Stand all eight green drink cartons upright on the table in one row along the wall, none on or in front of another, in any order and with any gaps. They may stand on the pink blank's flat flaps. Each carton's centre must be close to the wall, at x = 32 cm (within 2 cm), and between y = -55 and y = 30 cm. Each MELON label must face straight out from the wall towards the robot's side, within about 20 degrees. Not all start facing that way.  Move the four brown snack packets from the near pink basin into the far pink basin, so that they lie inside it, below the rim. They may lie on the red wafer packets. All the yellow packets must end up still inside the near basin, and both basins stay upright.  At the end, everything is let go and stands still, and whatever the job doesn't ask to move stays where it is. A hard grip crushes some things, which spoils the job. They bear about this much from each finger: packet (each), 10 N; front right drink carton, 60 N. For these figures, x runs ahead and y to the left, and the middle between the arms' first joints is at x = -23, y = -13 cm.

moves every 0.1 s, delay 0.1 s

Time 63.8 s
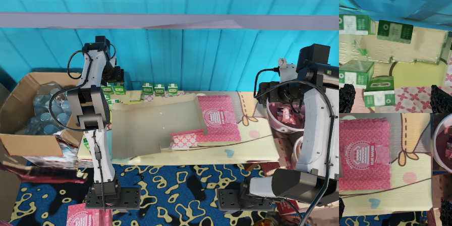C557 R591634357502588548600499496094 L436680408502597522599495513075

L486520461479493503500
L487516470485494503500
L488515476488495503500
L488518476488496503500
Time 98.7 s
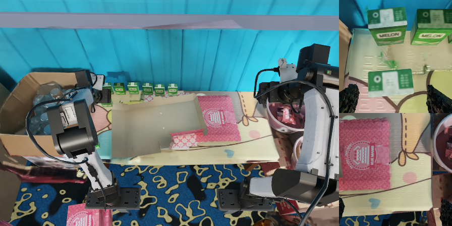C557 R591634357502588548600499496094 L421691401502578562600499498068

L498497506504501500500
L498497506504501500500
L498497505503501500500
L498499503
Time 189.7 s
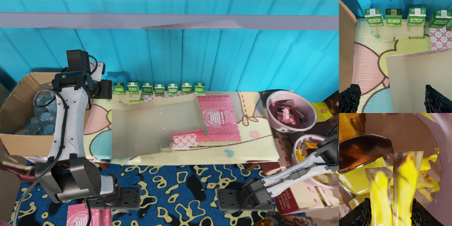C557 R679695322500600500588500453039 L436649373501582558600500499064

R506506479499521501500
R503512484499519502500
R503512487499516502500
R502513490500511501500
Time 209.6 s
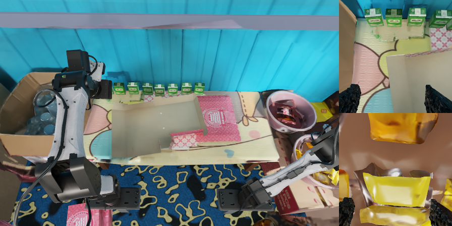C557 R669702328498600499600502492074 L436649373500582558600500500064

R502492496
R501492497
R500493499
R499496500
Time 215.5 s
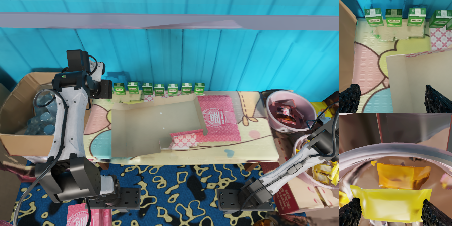C557 R669701343498600499600502495059 L436649373500582558600500500064

R506505504
R506508503
R506510503502500497500
R505511503501500497500
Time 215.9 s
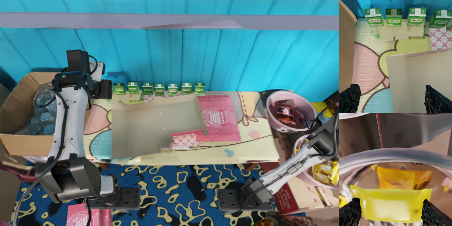C557 R669702343498600499600502495059 L436649373500582558600500500064

R504510502
R504507503
R504505502
R503504502
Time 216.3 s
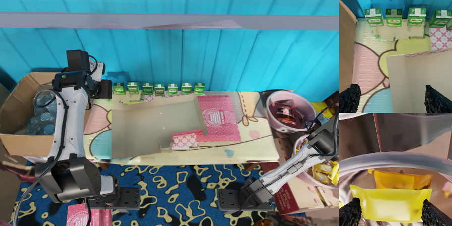C557 R670704343498600499600502495059 L436649373500582558600500500064

R503504502
R503504502
R503502502
R502501501
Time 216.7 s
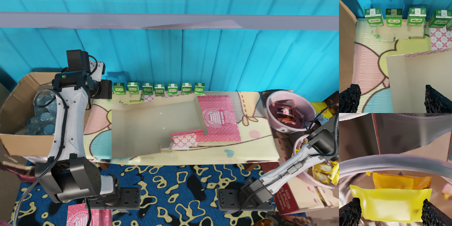C557 R670704344499600499600501495059 L436649373500582558600500500064

hold
hold
hold
hold
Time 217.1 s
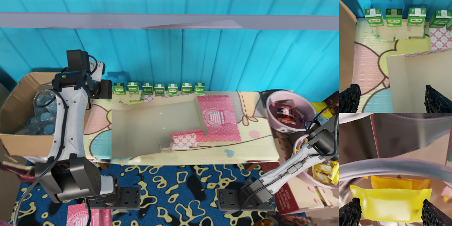C557 R670705344500600500600500495059 L436649373500582558600500500064

hold
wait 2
R500499500500500500509
R500499499500500500509
R500499500500500500506
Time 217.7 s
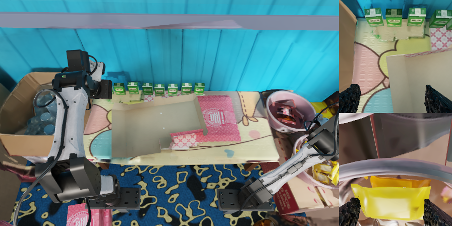C557 R670705344500600500600500495065 L436649373500582558600500500064

hold
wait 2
R500487499
R500476500
R501459496500498500522
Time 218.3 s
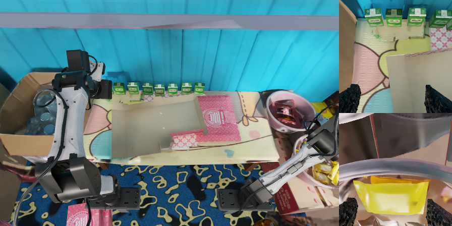C557 R670705344499600500600501495068 L436649373500582558600500500064

R502444493500496500522
R498454477500494500512
R492468461499493501500
R489481454499493502500
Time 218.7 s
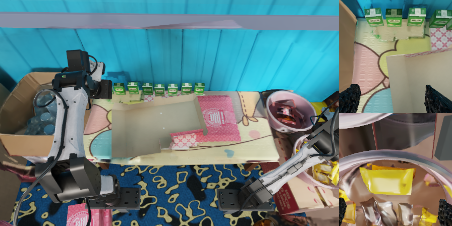C557 R672695344501600501600499497090 L436649373500582558600500500064

R492493457499493502500
R495500469500492500500
R498504478501492499500
R503501485502492496500
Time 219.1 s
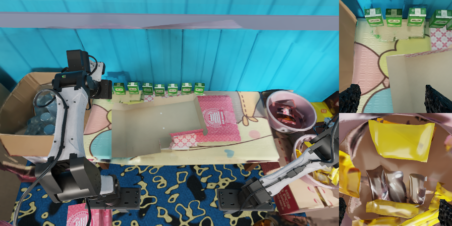C557 R668696331495600498600505501091 L436649373500582558600500500064

R508498491503494494500
R509495495503496494500
R509495497503497494500
R508496497502498495500
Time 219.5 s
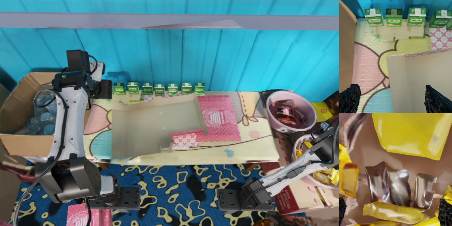C557 R668700329495600498600505505091 L436649373500582558600500500064

R506498497502498496500
R506498497502499496500
R506498497502499496500
R505496497502499496500
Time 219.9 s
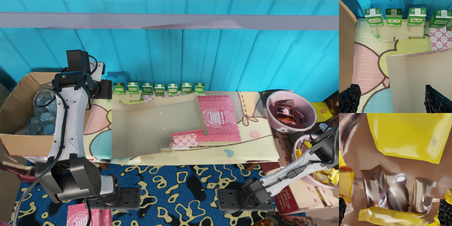C557 R668702329497600498600504506091 L436649373500582558600500500064

R506494497502499497500
R505492497502499497500
R505491497502499497500
R506491497502499497500
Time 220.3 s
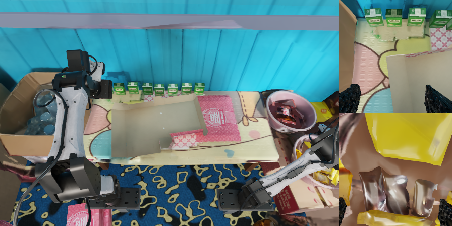C557 R668703329497600499600503506091 L436649373500582558600500500064

R505491497502499497500
R505491497501499497500
R504492498501499497500
R502494500
R501498500
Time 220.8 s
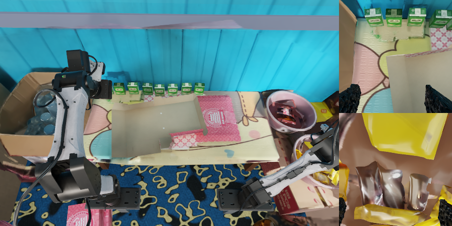C557 R669701328499600500600501506091 L436649373500582558600500500064

hold
hold
R499502500
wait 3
R500508500
R500514500500499501500
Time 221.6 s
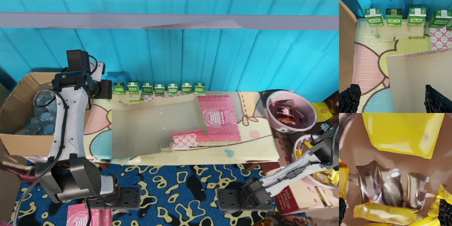C557 R670701328500600500600500507091 L436649373500582558600500500064

R500516500
R501517500
R501517500
R500518500500498501500
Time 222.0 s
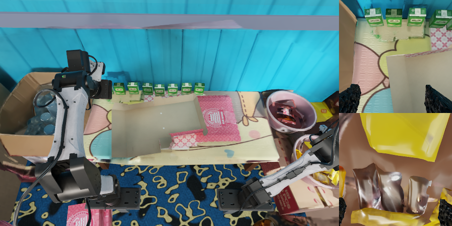C557 R670703328501600500600499507091 L436649373500582558600500500064

R500519500
R500520500
R501517501
R500516500
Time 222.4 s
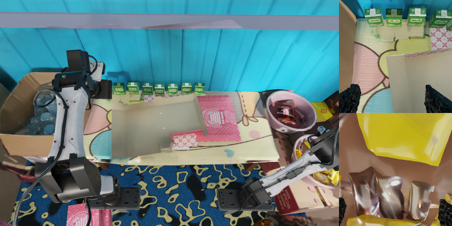C557 R670705328502600501600498509091 L436649373500582558600500500064

R499517500499499503500
R498517499499499504500
R498517499499500504500
R497517499499500504500
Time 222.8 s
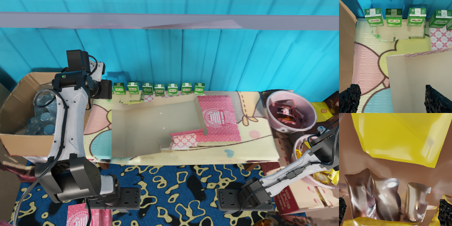C557 R670706329503600501600497509091 L436649373500582558600500500064

R497516499499500504500
R496517499499500504500
R496516499499500504500
R497514499499500504500
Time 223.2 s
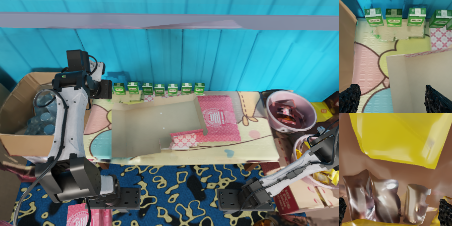C557 R670707329502600501600497509091 L436649373500582558600500500064

R498508500
R499502500
R501498501
R501498501
